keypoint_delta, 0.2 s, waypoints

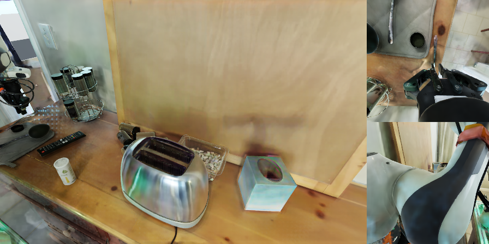R -754 489 733, -7 100 1, -97 -7 24, 19. Camera 536, 3 57 82, 100 -5 0

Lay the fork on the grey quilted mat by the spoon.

R499520501504500498495499500
